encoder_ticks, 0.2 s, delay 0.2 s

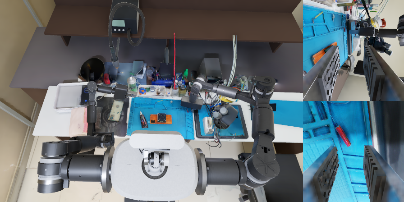R joints -10 70 -13 -77 83 76 73, 487 -269 57, -1 -7 -100, -23 -97 7, 25. L joints -110 -102 89 -94 -63 98 -22, 532 130 175, 0 -96 -27, -1 -27 96, 24. Camera -108 23 1270, 48 -1 -88, 2 -100 2
1936,2849,1898,1172,2989,2911,2879,25,792,885,3059,978,1328,3164,1796,24

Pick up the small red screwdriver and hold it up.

1918,2858,1894,1186,2975,2896,2878,24,792,885,3059,978,1328,3164,1796,25
